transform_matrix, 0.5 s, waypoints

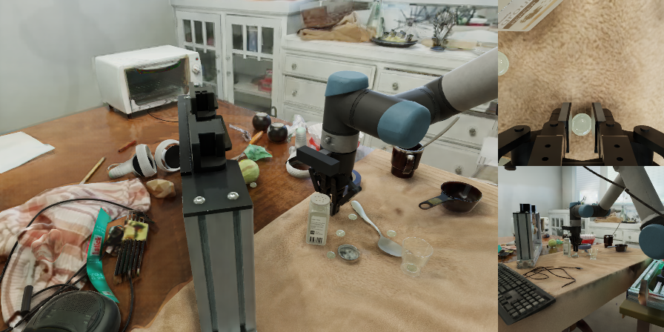R 645 32 22, 0 1 -100, 100 -8 0, 15. Camera 316 595 498, 63 -59 -51, -69 -72 -2
matrix: 0.083 0.997 0.001 0.645 0.997 -0.083 0.006 0.032 0.006 0.001 -1.000 0.022; gripper: 0.015

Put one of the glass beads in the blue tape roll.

matrix: 0.117 0.993 0.003 0.667 0.993 -0.117 0.005 -0.029 0.005 0.002 -1.000 0.070; gripper: 0.000
